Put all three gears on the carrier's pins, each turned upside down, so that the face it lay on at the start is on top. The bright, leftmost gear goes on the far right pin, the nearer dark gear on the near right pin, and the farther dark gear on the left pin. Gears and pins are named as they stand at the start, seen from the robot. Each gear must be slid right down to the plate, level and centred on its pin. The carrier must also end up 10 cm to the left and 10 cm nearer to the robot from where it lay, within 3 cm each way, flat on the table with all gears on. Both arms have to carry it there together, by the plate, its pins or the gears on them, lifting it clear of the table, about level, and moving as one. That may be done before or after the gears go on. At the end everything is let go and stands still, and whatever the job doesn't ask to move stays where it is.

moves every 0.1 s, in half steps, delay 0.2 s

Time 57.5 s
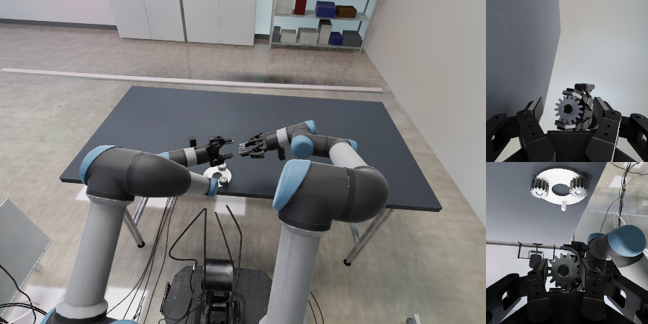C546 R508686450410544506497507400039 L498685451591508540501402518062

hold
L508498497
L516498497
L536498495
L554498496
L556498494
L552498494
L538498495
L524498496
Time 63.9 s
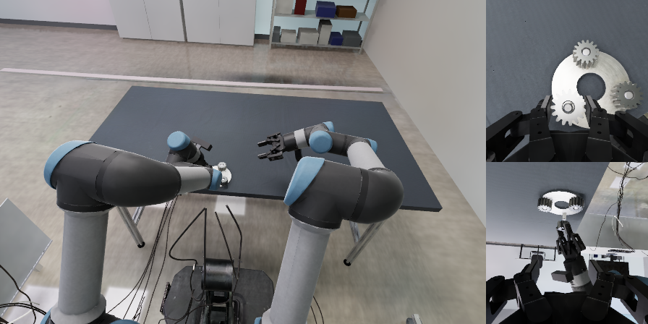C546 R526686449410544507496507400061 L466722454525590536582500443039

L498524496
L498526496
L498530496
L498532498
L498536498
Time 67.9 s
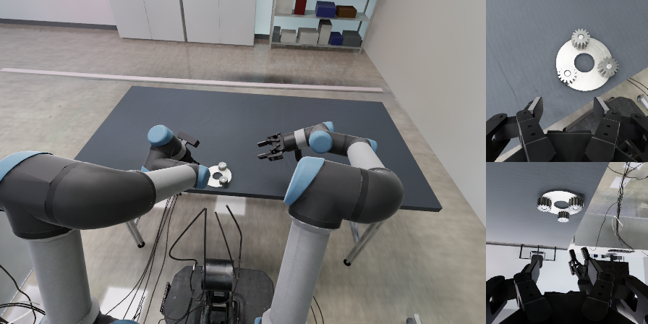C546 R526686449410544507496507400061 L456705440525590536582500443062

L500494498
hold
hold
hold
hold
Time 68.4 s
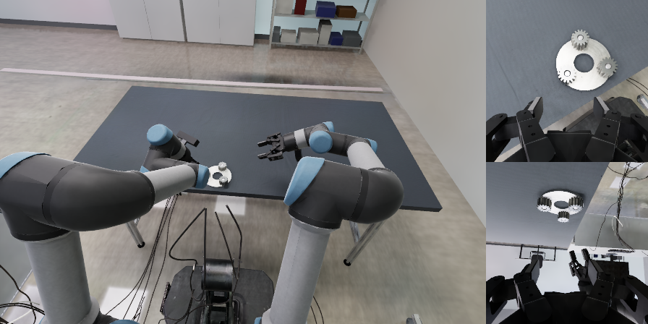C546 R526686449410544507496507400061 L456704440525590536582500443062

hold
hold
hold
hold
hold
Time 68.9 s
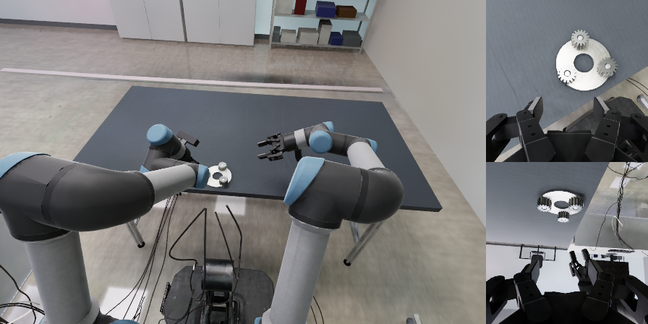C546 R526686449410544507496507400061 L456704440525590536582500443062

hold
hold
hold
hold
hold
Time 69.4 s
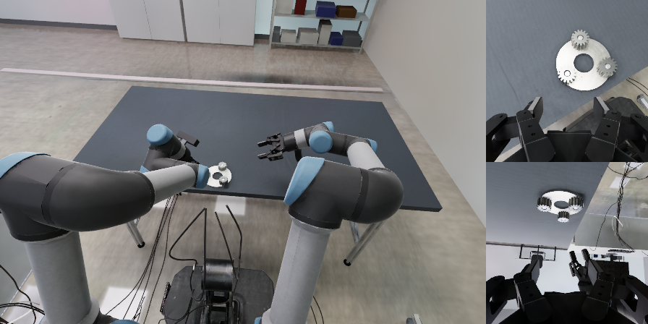C546 R526686449410544507496507400061 L456704440525590536582500443062

hold
hold
hold
hold
hold
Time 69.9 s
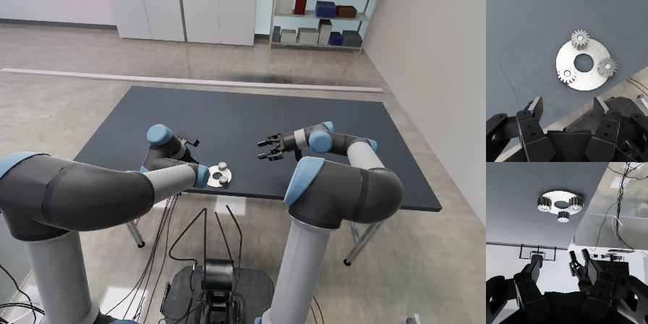C546 R526686449410544507496507400061 L456704440525590536582500443062

done
